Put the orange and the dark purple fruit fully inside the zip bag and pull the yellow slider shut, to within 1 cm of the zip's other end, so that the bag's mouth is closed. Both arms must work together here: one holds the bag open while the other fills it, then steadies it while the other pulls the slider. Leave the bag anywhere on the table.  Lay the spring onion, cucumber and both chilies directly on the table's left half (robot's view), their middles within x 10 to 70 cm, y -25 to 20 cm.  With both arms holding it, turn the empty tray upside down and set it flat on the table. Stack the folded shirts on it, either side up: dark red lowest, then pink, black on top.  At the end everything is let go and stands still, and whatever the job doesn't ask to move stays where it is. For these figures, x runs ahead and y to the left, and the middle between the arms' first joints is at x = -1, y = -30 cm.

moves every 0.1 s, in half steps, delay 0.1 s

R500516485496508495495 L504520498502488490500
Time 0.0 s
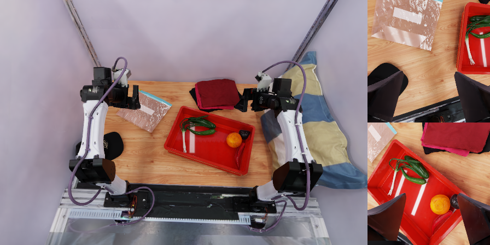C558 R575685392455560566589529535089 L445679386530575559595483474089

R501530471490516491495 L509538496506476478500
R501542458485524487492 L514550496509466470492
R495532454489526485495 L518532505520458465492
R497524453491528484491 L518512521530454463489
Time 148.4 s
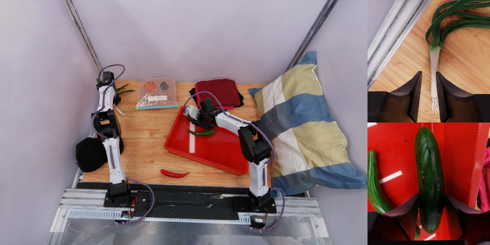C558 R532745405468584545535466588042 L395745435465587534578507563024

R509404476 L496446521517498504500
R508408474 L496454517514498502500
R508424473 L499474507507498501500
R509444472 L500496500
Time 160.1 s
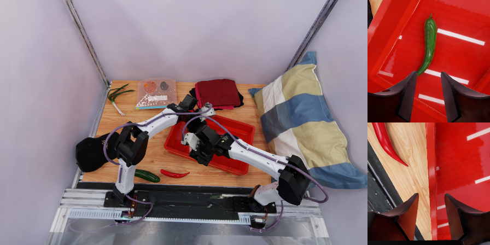C558 R525727342457588517536499593045 L525727384564575516525500403042

R529490492498492501500 L500498496
R528490490498492501500 L498502495
R526488491498492501500 L498504495
R519488489498492501500 L497504497
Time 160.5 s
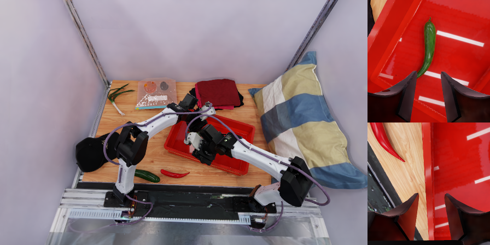C558 R528727342457589517535500594045 L526725384565574516524500403042

R514488487498494501500 L497504497
R511490486498494501500 L497504497
R511490484498494501500 L497504497
R511490486498494501500 L497502497
R510490487498494501500 L497502499
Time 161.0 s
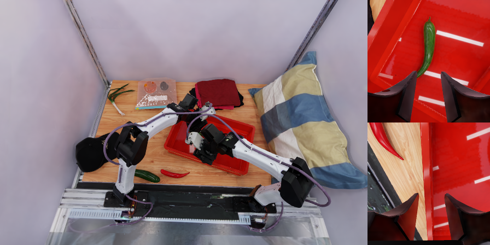C558 R529727342457589516535500594045 L526726383565575516524499403042

R508490488
R506494493
R503500497
hold
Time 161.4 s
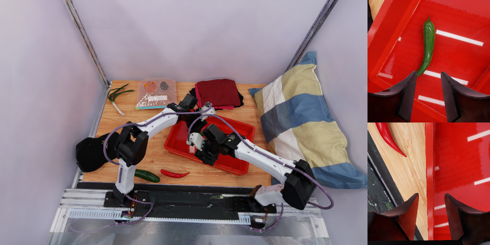C558 R530725341456588515532500595045 L526726383565575515524499403042

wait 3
R495514504 L508530503
R490528507 L516558506
R488536507 L521574508502502499500
R483542512 L526594508
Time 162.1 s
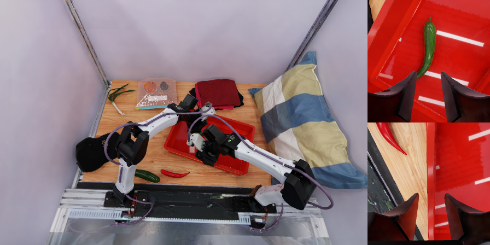C558 R531727340456589514532501595045 L527728384565575515524499403042

R480544515 L528598509
R480536515504502505500 L531576510504502498500
R482538514504502505500 L537560510505502498500
R484538514504502505500 L541544508505502498500
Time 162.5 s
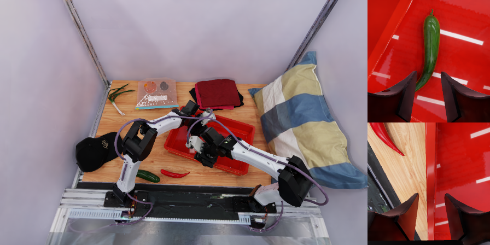C558 R530734341457590513532502595045 L529742385564576514524497403042

R483532512504502505500 L543536509505502498500
R485526511 L544532511505500498500
R483514512504502505500 L537514514507500497500
R485506511504502505500 L525506513507498497500
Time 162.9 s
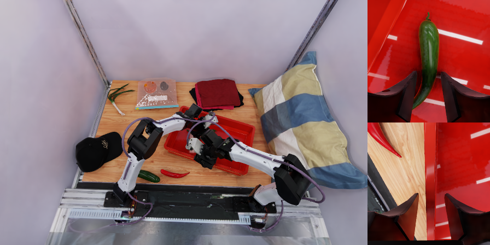C558 R530738341457589513532501595045 L533748385564576512522497403042

R487506510 L514506507506498499500
R490506507 L511506506
R492506506501502502460 L511506504504500500460
R492508506500502500460 L511506504504500500460
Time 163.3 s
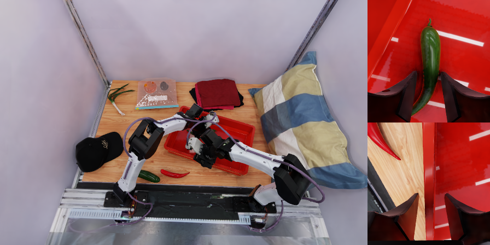C558 R529738342456589514532501595038 L534748386565575513523498403035

R493506503500502500468 L510506502504500500472
R494506507504502498487 L507506501503500501477
R496506506504502498487 L504506500500500500478
R494504507504502498487 L500506500500500500478
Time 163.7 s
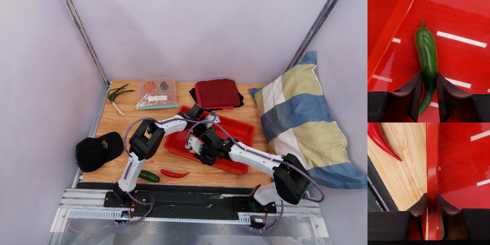C558 R529738341455588513533502595014 L536748387565574515523500403023

R494496507 L500484496
R494486507 L500462491
R496486506 L502434484
R494486507 L505414481
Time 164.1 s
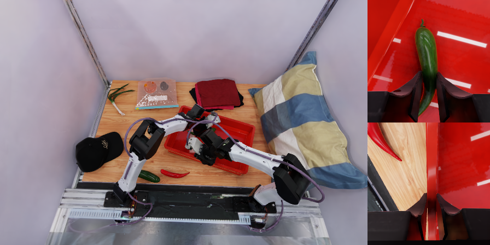C558 R529738341455588513533502595014 L536748386565575515523500403023

R494488507 L505398481
R494488507 L504390485
R494488507 L501390488504498494490
R496488506 L500394491504498494490
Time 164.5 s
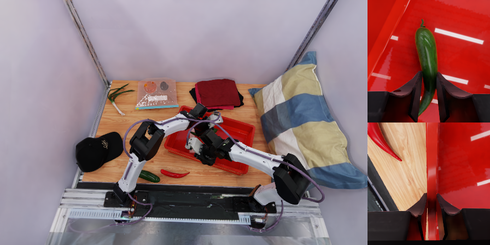C558 R529738341455588513533502594014 L537743384563577513522498403023

R496488506 L498406490504498494490
R498488505 L496414491505498496490
R498488505 L495420489505500496490
R498488505 L497418493507500495490
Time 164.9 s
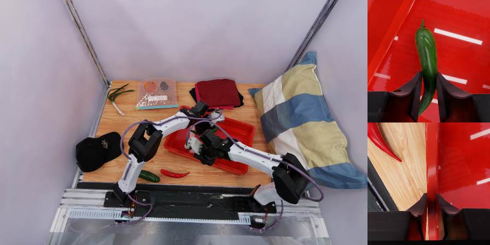C558 R529738341457589514533502594014 L538738383563577513523497403023

R498488505 L498414495508500492490
R498490505 L498414495508500492490
R496492506 L498418496508500492490
R496492506 L499422498508500492490
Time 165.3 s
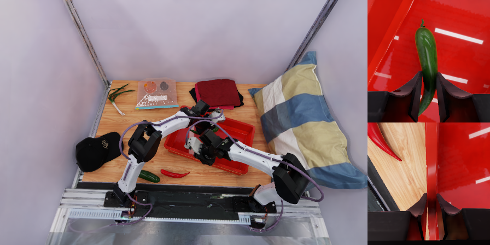C558 R529738341457589514534502594014 L538736382562577512523497403023

R496492506 L499430498508500492490
R496494506 L497434497508498492490
R496494506 L497434497508498492490
R496494506 L497434497508500492490
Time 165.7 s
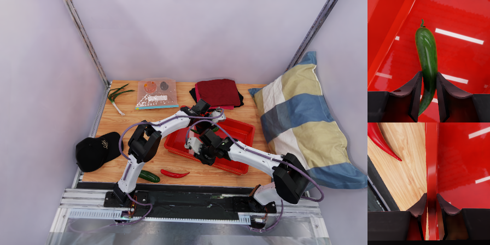C558 R529738341457589514534502594014 L538735382562577513523497403023

R496494506 L497438499508500492490
R495494504 L497454499504500494490
R496494506 L498478501
R497494503
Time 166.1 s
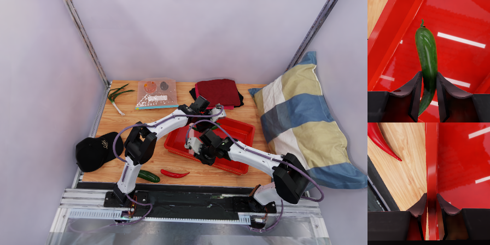C558 R529738341457589514534502594014 L538726382565575516523500403023

R497494503 L498510501
R497494503 L500510500
R497494503 L501510502
R497496503 L501508502
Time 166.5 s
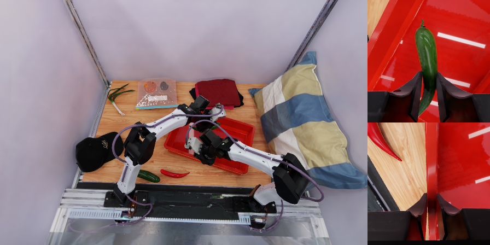C558 R529737341457589514534502594014 L538725381565575515523500403023

R497496503 L501508502
R497498503 L501508502
R497498503 L503508501
R497500503 L503508501
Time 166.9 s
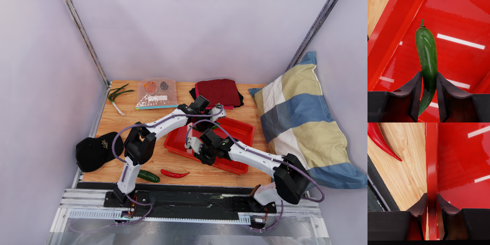C558 R529737341457589514534502594014 L538725381565575515523500403023

R497500503 L503508501
R497500503 L502510499
R497500503 L502512499
L500510500
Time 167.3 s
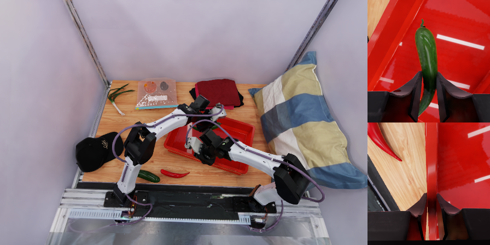C558 R529737341457589514534501594014 L538725381565575515523500403023

L500506500
hold
hold
hold
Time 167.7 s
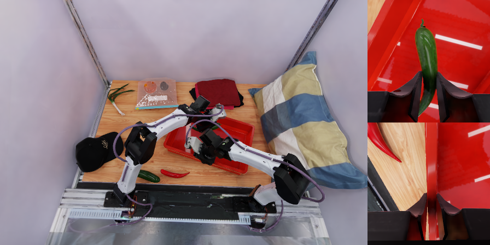C558 R528737342456589515534501594014 L538726381565575514523499403023

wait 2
R500498500 L472486506
R500496500 L446474511502496499490
R497492499498498501490 L422462512
R499492498 L424460507
R497492499 L419450505504498500490
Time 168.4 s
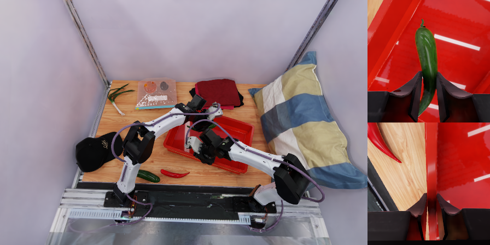C558 R528736342456588515533500594014 L533726384564575515526497403023

R498494496497496499490 L419452499
R496494495497496499490 L405464494503502501490
R498496495497496497490 L423474488
R497500493495494498490 L415482496501502502490
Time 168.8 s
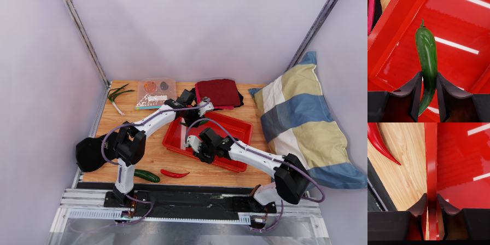C558 R527735343455588516533499595014 L522721387564574518529498404023

R493504490494490496490 L415486496501502502490
R491506489493488494490 L404492494
R493510488493490494490 L419490490
R493512488491490495490 L418488492503504503490
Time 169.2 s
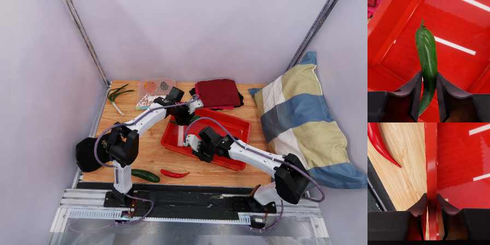C558 R525733344453587516530498595014 L509720389564575520532498405023

R494516487491490495490 L419488490503504501490
R491514489491490495490 L410492489
R492514491491490495490 L426492487503504501490
R491512489491490495490 L422492491
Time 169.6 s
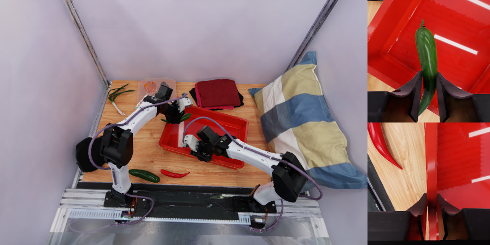C558 R524733344453587514527498596014 L498720392563574522534498406023

R489512490493488494490 L422494486501504502490
R488512488493488494490 L412492489
R492512486491490495490 L427492484
R493512488491490495490 L423494484501504502490
